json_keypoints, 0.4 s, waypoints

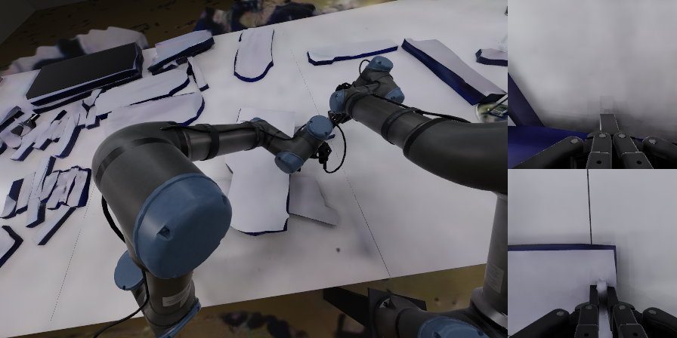R 740 -173 33, -9 29 -95, 29 -91 -30, 10. L 504 -11 24, 14 18 -97, -99 -8 -15, 0. Camera 77 4 747, 45 19 -87, 21 -97 -10
{"right": {"points": [750.8, -207.4, 147.4, 735.7, -159.7, 37.4, 744.3, -186.6, 28.5]}, "left": {"points": [488.1, -32.7, 141.4, 494.2, -12.1, 22.9, 514.3, -10.6, 26.0]}}

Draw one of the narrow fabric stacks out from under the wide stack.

{"right": {"points": [753.4, -213.5, 147.0, 739.8, -170.5, 35.3, 745.6, -188.7, 29.4]}, "left": {"points": [488.2, -33.0, 141.6, 494.5, -12.2, 23.2, 514.2, -10.7, 26.2]}}
